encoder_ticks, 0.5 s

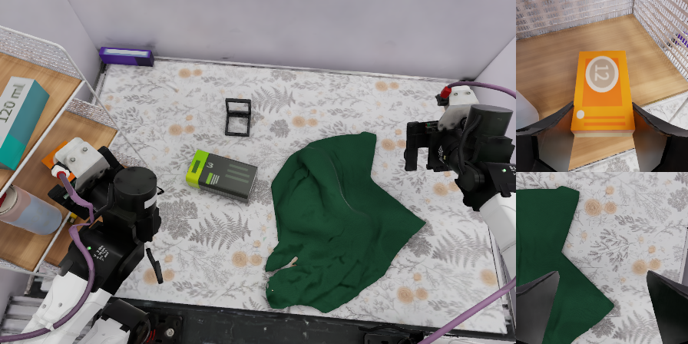R joints 1 88 75 -32 0 -10, 413 -306 202, 72 0 -70, 14 -98 15, 92. L joints -20 55 47 -20 -75 -24, 259 379 280, 54 83 -11, 83 -55 -4, 55. Camera 54 50 854, 39 2 -92, 8 -100 2
2055,3053,2904,1689,2053,1929,92,1815,2671,2582,1820,1191,1770,55

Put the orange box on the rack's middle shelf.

2055,3053,2904,1689,2053,1929,92,1836,2685,2569,1836,1163,1737,13
